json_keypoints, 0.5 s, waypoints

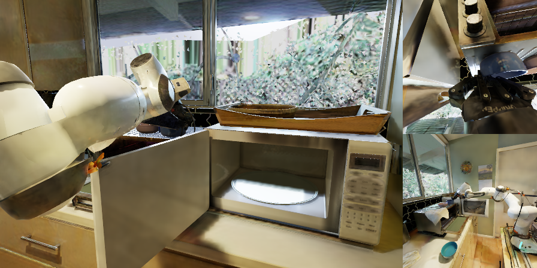R 827 -93 290, 74 7 -67, 0 100 10, 8. Camera 27 -604 434, 86 47 -18, 48 -88 -1
{"arm": {"points": [738.2, -100.5, 370.9, 826.5, -106.9, 288.6, 826.6, -78.5, 291.4]}}

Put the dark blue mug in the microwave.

{"arm": {"points": [710.8, -115.6, 430.9, 798.3, -117.9, 348.2, 798.4, -97.9, 350.2]}}
